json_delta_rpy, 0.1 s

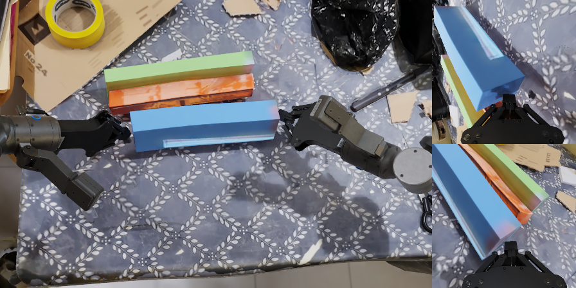R 496 -204 57, 57 67 -46, 82 -52 26, 0. L 465 79 55, 23 -75 -62, -42 50 -76, 0. Camera 160 -1 883, 32 -9 -94, -4 -100 8

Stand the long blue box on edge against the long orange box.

{"right": {"position": {"x": 4.1, "y": 3.7, "z": 0.3}, "rotation": {"roll": 0.1, "pitch": -1.5, "yaw": 0.5}}, "left": {"position": {"x": 2.6, "y": 3.7, "z": 0.1}, "rotation": {"roll": 0.6, "pitch": -1.5, "yaw": -0.3}}}
